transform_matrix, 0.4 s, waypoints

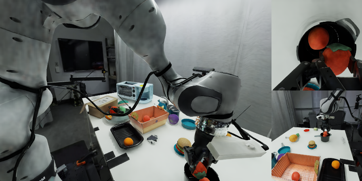R 468 -289 101, -8 5 -100, -87 48 9, 43. Camera 107 -411 486, 57 78 -26, 80 -60 -3
matrix: -0.487 -0.870 -0.078 0.468 -0.873 0.485 0.054 -0.289 -0.009 0.094 -0.996 0.101; gripper: 0.043

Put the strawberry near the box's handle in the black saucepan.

matrix: -0.506 -0.860 -0.067 0.473 -0.861 0.501 0.083 -0.286 -0.038 0.099 -0.994 0.081; gripper: 0.004
